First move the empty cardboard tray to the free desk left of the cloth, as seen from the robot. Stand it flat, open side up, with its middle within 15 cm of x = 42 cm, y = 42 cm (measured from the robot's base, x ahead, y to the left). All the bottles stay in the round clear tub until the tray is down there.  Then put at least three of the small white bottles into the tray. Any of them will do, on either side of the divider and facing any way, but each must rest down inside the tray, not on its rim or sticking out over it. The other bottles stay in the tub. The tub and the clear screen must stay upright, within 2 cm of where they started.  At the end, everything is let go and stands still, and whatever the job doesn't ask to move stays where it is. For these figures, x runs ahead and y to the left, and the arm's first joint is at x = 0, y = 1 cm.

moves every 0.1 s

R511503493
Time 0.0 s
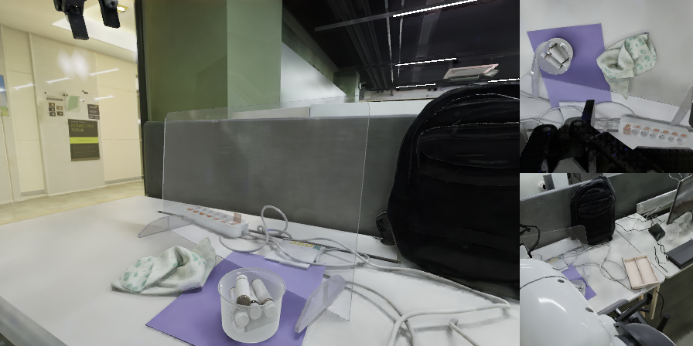C508 R435465354511599513414503551088e394412230

R522507487
R540512476500501501500
R554515468500502500500
R566519460500502500500
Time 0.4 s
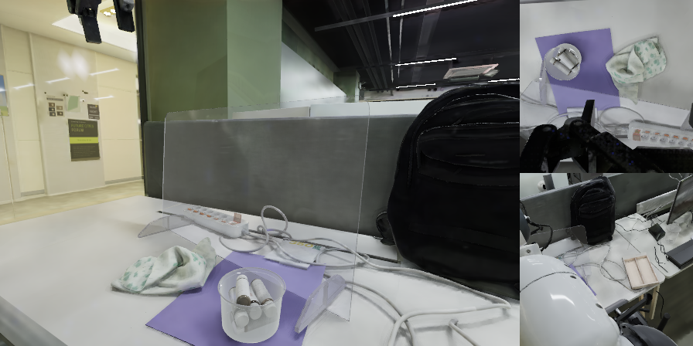C508 R445469349509599511415502553088e395412230

R572522456500502499500
R575525453500503499500
R576526453500503500500
R576528453500503500500
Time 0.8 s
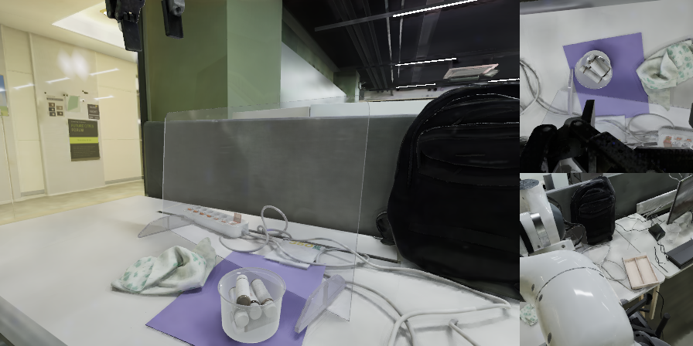C508 R467476335508599509418502557088e394412230

R576528454500503500500
R577530456499504500500
R577531457498504500500
R578532457498504501500
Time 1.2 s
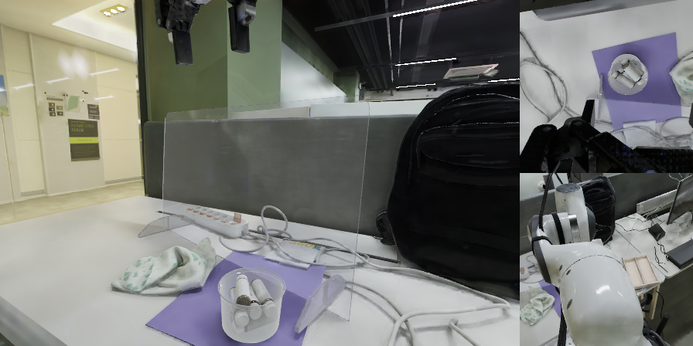C508 R488485321507599509421500561088e396410233

R579533457497504501500
R581532456497504501500
R583531456496504501500
R585531456496505501500
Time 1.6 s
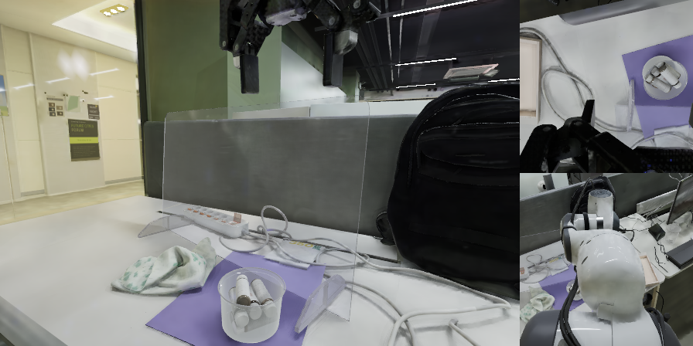C508 R509495308505600508424498565088e405405242

R586532456495505501500
R586534456495505501500
R586535457495504501500
R586536458495504501500
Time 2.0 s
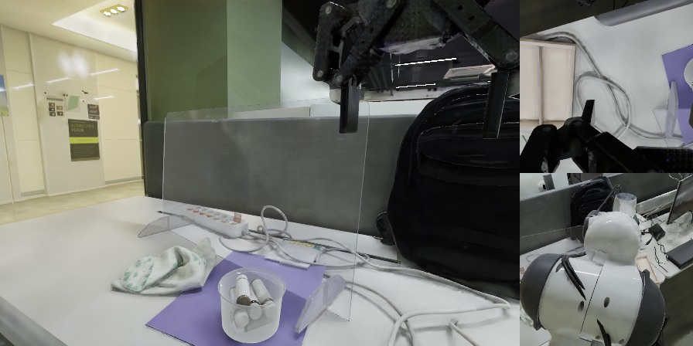C508 R530505294503600506429498570088e420401255

R586537458495504501500
R587538459495504501500
R588539459494503501500
R587540458494502501500
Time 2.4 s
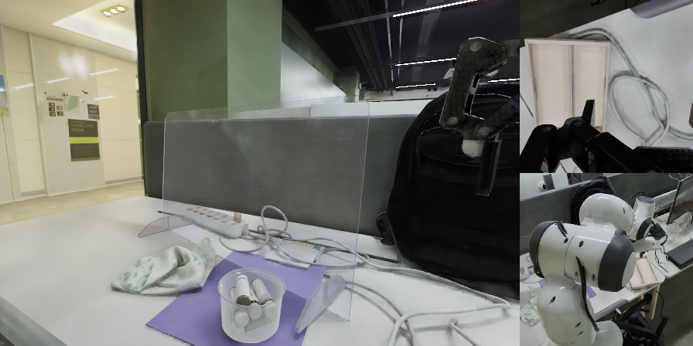C508 R550516283501600505433497574088e439404274

R586541457494501501500
R576538461494501501500
R567534467496500502500
R553526476498500502500
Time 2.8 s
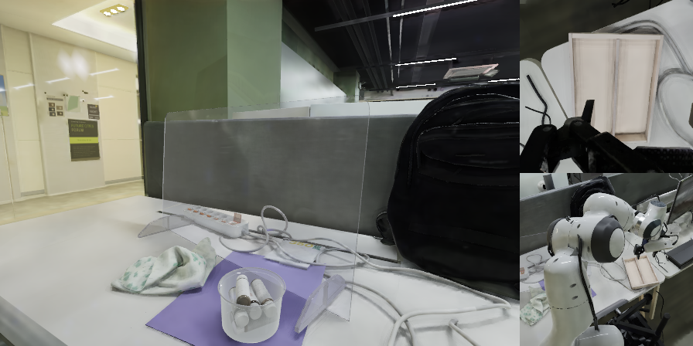C508 R570528270502600500435501576088e459415288

R544519483
R530509491
R519502497
R511497502
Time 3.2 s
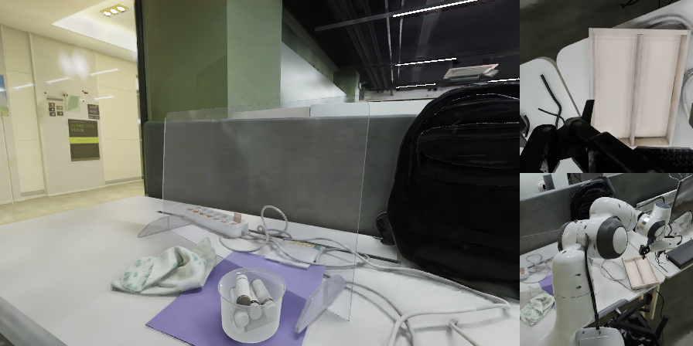C508 R578532266501600498435502576088e468422289

R507495504
R505495503
R504495502
R504497501
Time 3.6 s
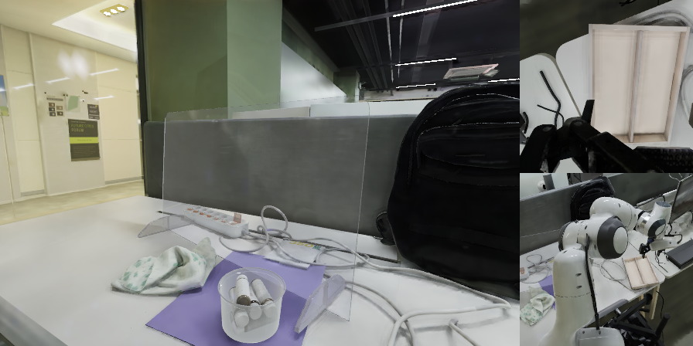C508 R579531267500600499435501576088e468423289

R503498500
hold
hold
hold
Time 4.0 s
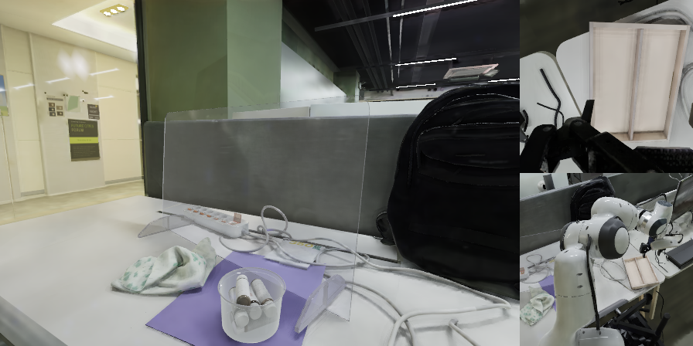C508 R579531267500600500434500575088e469423289

hold
hold
hold
hold
R501511506499500500460
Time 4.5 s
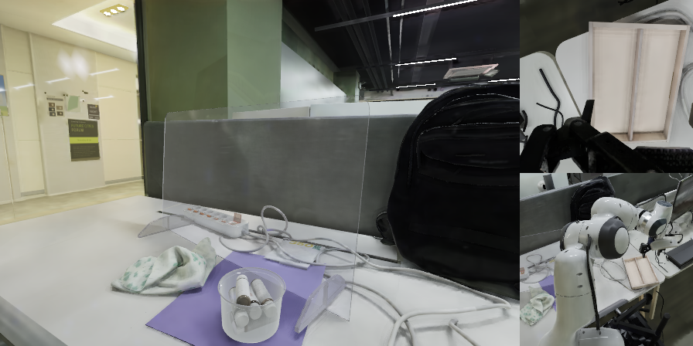C508 R579531267500600500434500575086e469424289

R503522512498500499460
R507540520497500498460
R511553525495501496468
R513565526494502495478
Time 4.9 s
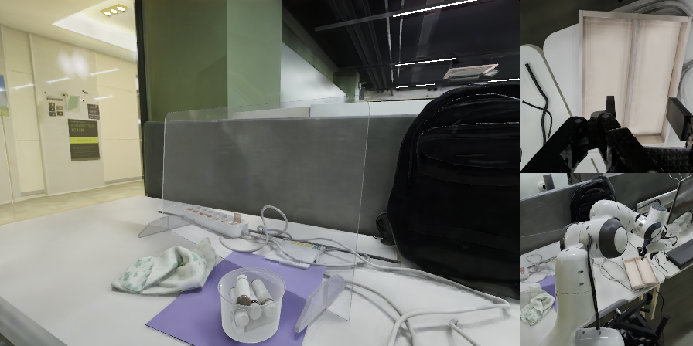C508 R580541273500600499433501574048e472427292

R513571526493502494489
R513572522493503494500
R513570518493503494500
R513562510495503495500
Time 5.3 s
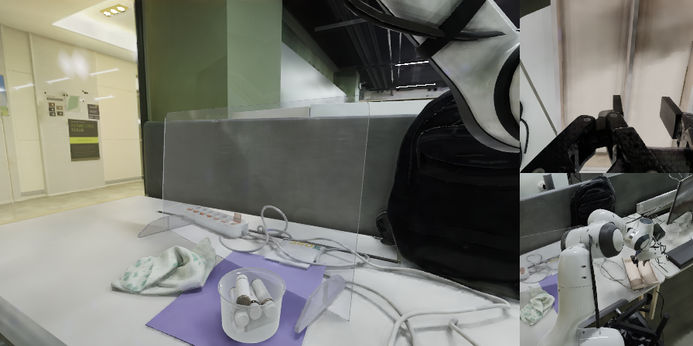C508 R582563281503600495433506574041e478438297

R513554503496502496500
R513541498497502496500
R513531495498502496500
R512517496499502496500
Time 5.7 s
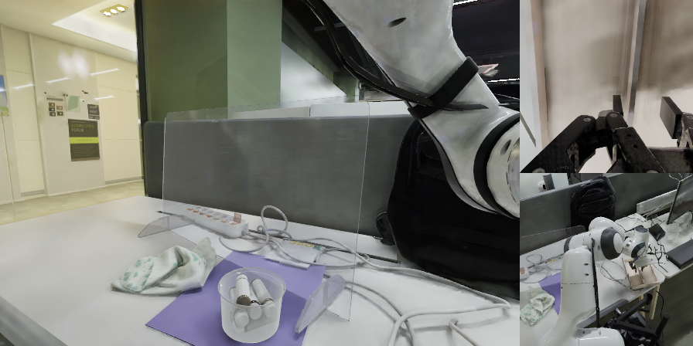C508 R583576281504600492433508574041e482446299

R510507497499502497500
R509501499500502497500
R507498500500502497500
R505498500500502497500
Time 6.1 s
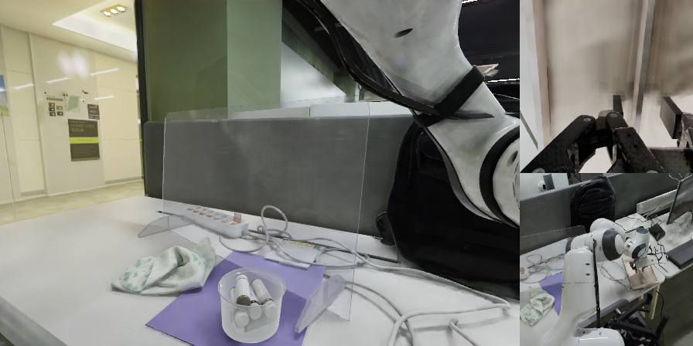C508 R584578281504600492434509574041e483448299

R504499500499502497500
R503500500
hold
hold
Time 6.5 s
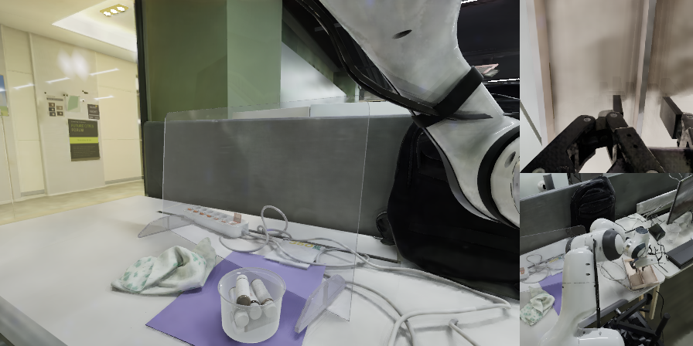C508 R586577281506599492435510575041e483448299

R498500499
R498500498
R497500499
R497500499
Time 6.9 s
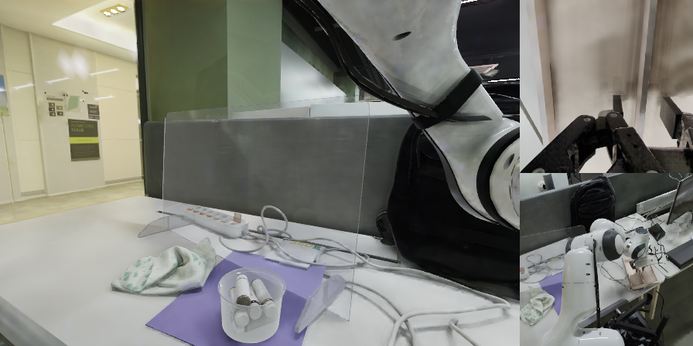C508 R586578281507599492436511576041e483448299

R498499499
R498499500
R499498500
R499498500
R499498500500499501460
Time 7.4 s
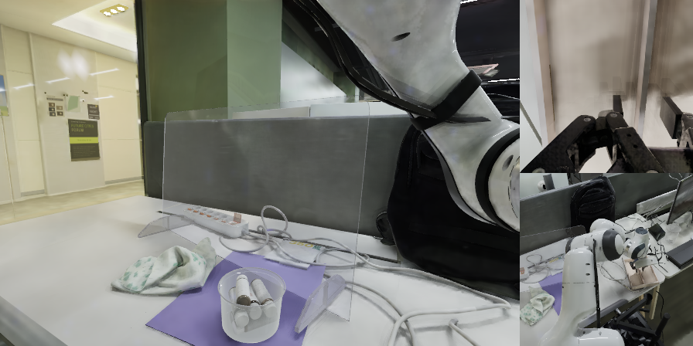C508 R585578281507599491435511575040e483448299

R499498500500500501460
R499498500500500501461
R499498500500500500472
R499498500500500500482
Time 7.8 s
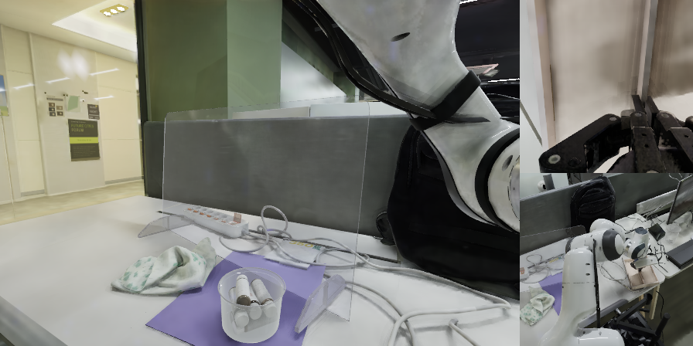C508 R585578281507599491435511575006e483448299

R499498500501500500493
R499498500501500500495
R499498500501500500495
R499499500501500500495
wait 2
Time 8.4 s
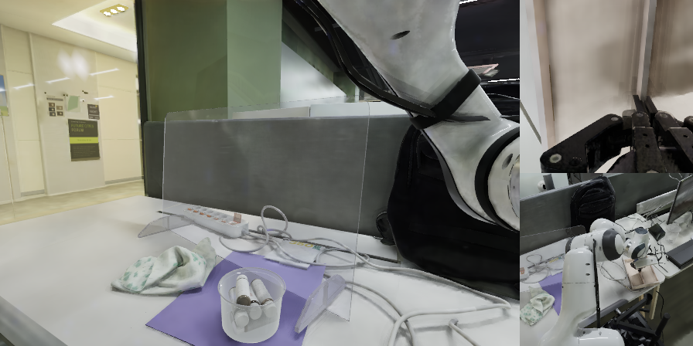C508 R585578281507599491435511575004e483448299

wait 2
R501492501
R502484501
R501467501
R499454500
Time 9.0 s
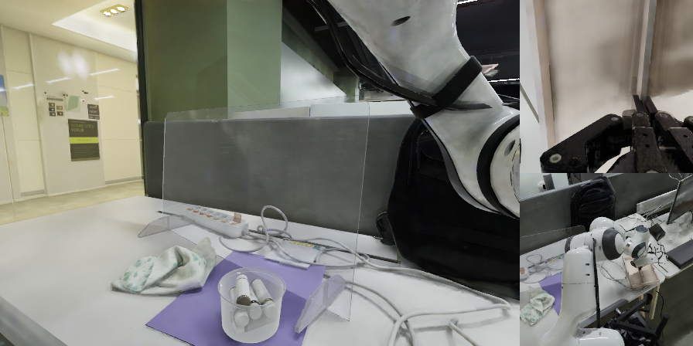C508 R586573281508599492435511576004e481445299

R484440503
R471431507499499502495
R446438515499498503495
R426447522500498503495
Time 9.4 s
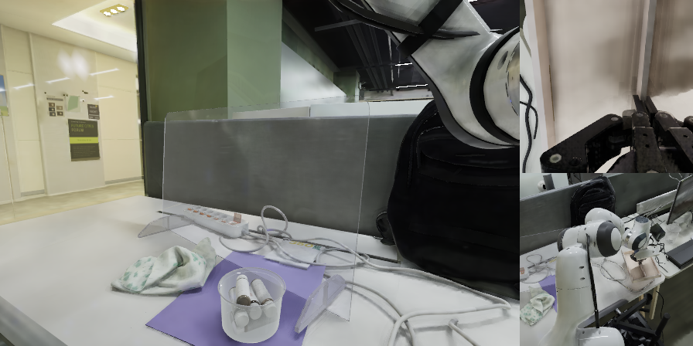C508 R581555283508599492434511574004e473432298

R409466526500498503495
R401479527501498502495
R401489529501498501495
R403493530501497500495
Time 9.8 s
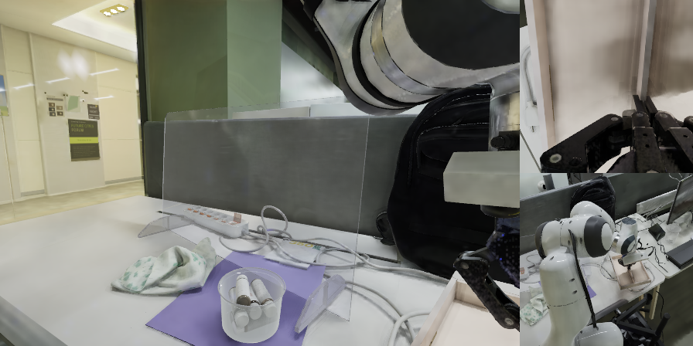C508 R554550292505600492431509572004e456416296

R408494532501497499495
R412493535502497499495
R416492538502497498495
R419491540503497498495
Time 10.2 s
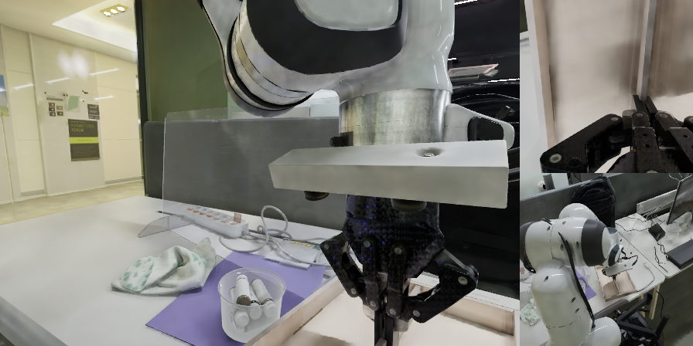C508 R527550303504600491427509567004e441407289

R421490543504497498495
R423490544504498499495
R425491546504498499495
R428491547504498499495
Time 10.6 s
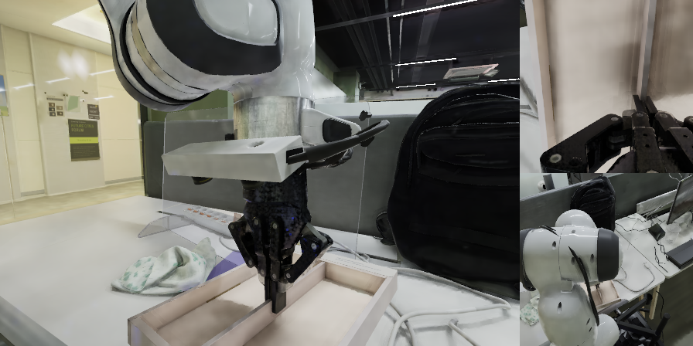C508 R502550317503600492423507563004e432402277

R430492549504498499495
R431493550504498499495
R432493550503498499495
R433494551503498499495
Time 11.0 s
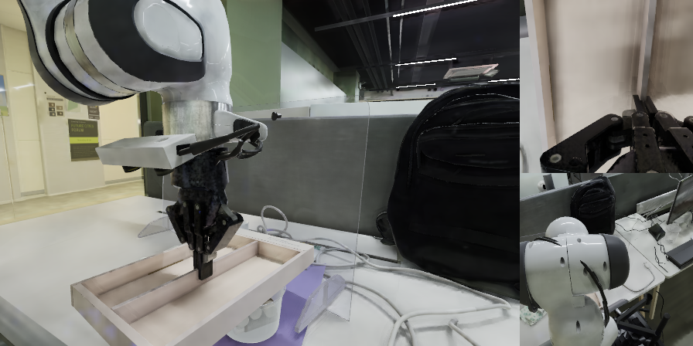C508 R478549331503600495419505559004e426400271

R434495552502498499495
R434496553502498499495
R434497555502499500495
R433498556502499501495
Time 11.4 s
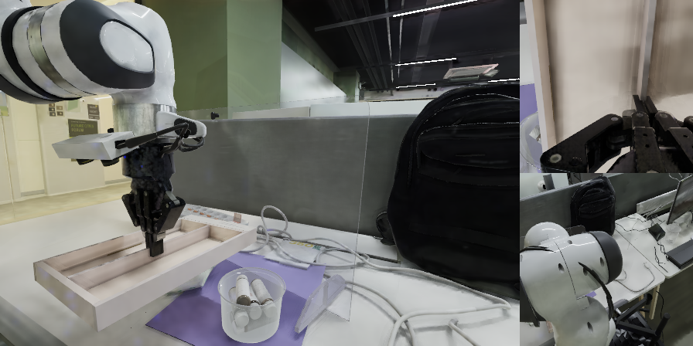C508 R455548345503600497416505554004e422400272

R433498557502499501495
R434499560502499501495
R434501563
R433503565500500501495
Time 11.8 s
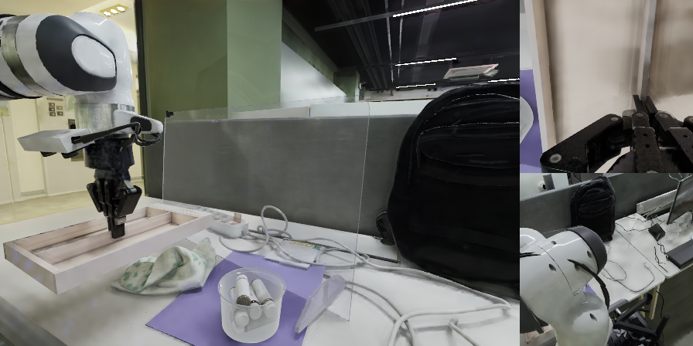C508 R433546359502600500414502550004e418400277

R432505566499500501495
R431507567499499501495
R430510567
R429512566498500501495
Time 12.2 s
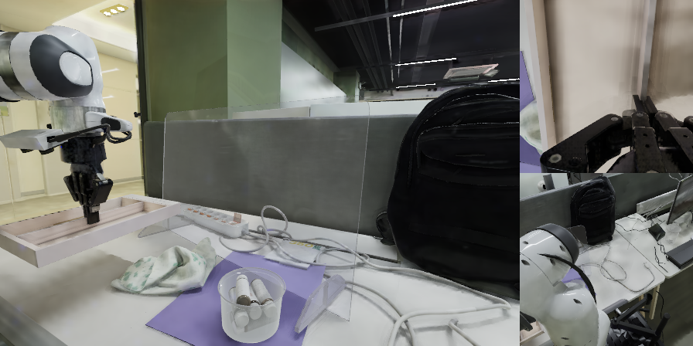C508 R411546375502600503411501546004e414402287

R428518565497501501495
R427524565496501501495
R430536562496501501495
R433547561496501501495
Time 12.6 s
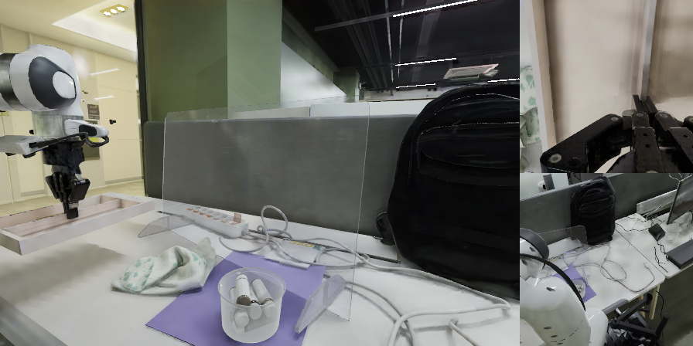C508 R390550390501600503410499544004e408408302

R448561551496502500495
R462571543496503500495
R479571533497503499495
R490567526499503499495
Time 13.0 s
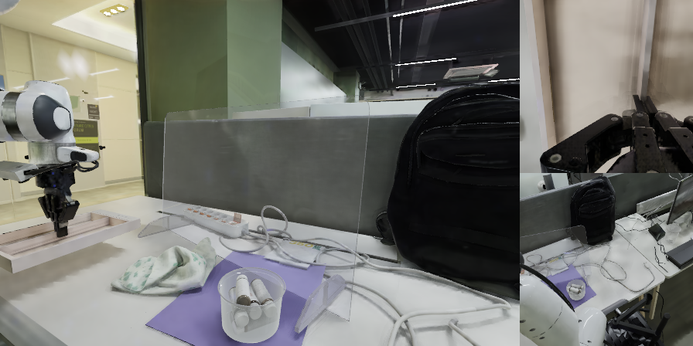C508 R378566398500600500410500543004e402418318

R497554521500503499495
R500541518
R501529516
R502522515
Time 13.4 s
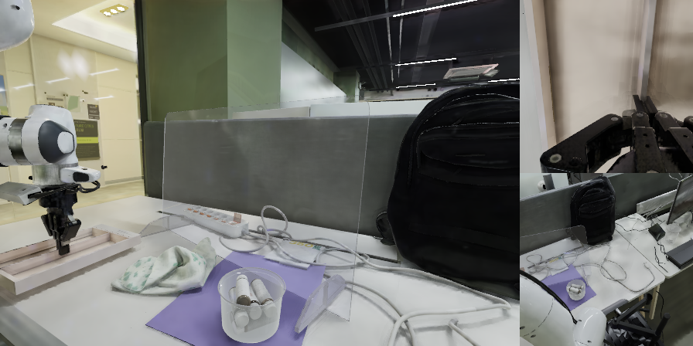C508 R377576399499600499410500544004e400425325

R502516514
R502513513
R503511513
R503511512
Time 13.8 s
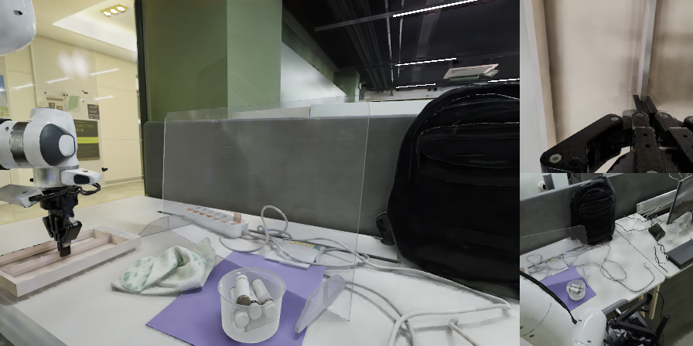C508 R377577400499600500410500544004e400426326

R503510511
R502508507
R501505504
hold
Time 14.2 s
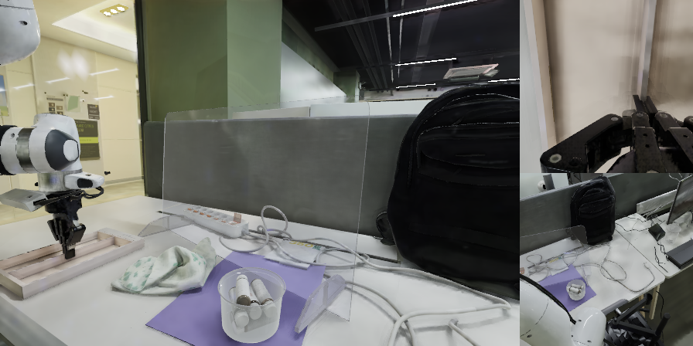C508 R377580403501600500411501546004e399429328

hold
R500497499
R501497498
R501498498
R501498498
R501498498
R501498498
R501498498
R501498498
R501494498500500500528
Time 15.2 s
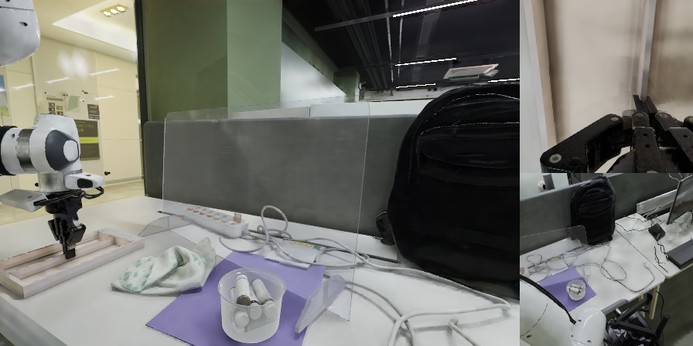C508 R377580403501600500411501546005e399429328

R501490498500500500528
R501480497499500500526
R501471496499500500516
R505458492498499499506
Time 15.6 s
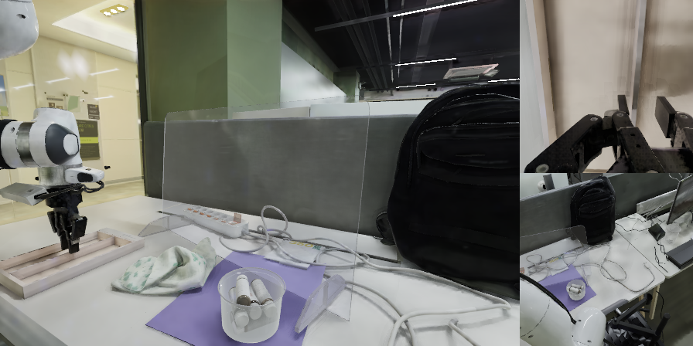C508 R377575405500600502411500546032e400426326

R508447489
R523437481498496500500
R537432475498494500500
R557440466497491500500
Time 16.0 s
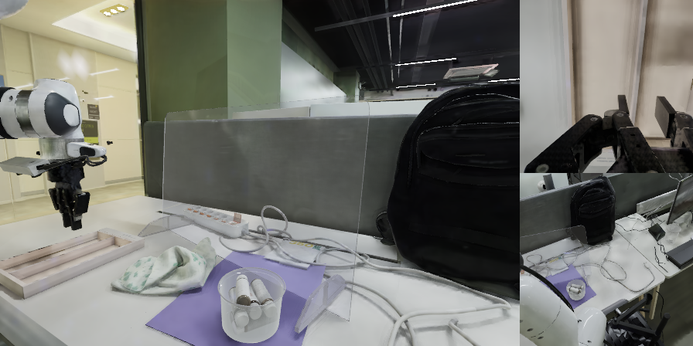C508 R382559404501600502410500544032e404417316

R570449459497489500500
R578466454497487501500
R580478452497486501500
R580489451497486502500
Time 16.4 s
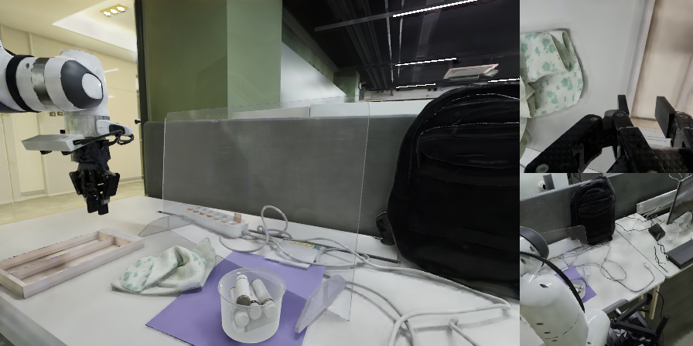C508 R406548394503600501406502533032e412408303

R579494452498485502500
R577497455499485502500
R577498458500484502500
R576498461501484503500
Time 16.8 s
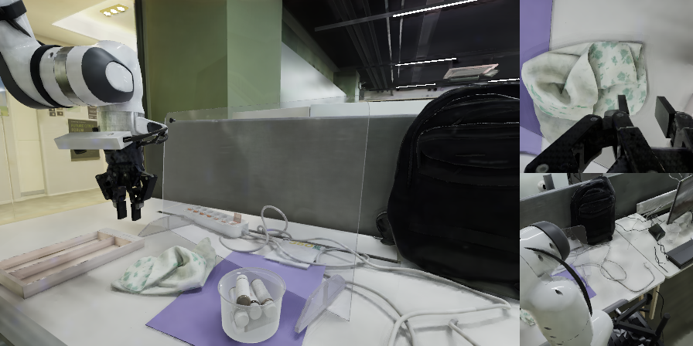C508 R431547381503600498402503520032e418404295

R576498463501484503500
R577498464501484502500
R577498466502485502500
R577498467502485502500
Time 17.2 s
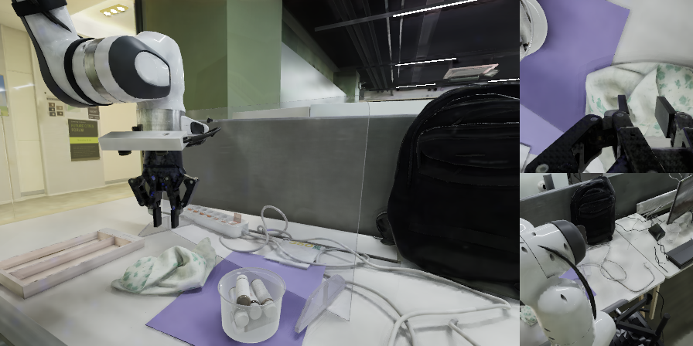C508 R456547370502600498400502506032e423403291

R578498467502486502500
R576499469502487502500
R575499471502488501500
R568500476502490501500
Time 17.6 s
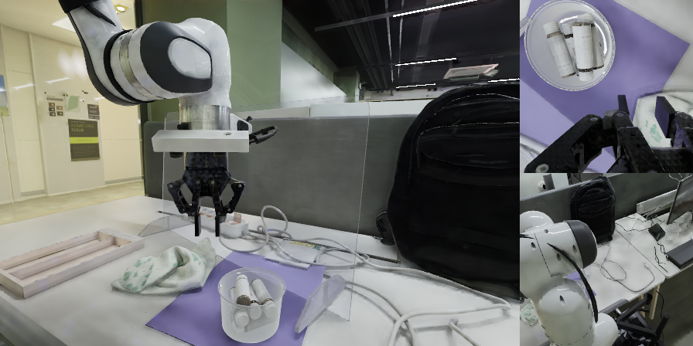C508 R479546358501600499400501495032e427403288

R562501482502491501500
R552503488501493501500
R544504492500495501500
R529505498500496502500
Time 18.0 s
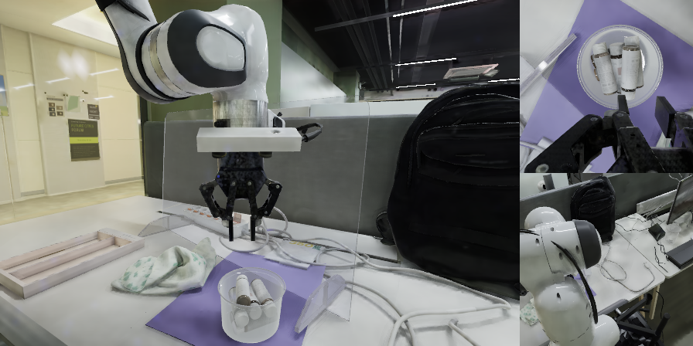C508 R494546352502600500401502490032e430404288

R516505502500497502500
R508505505500498502500
R504504505
R504503505
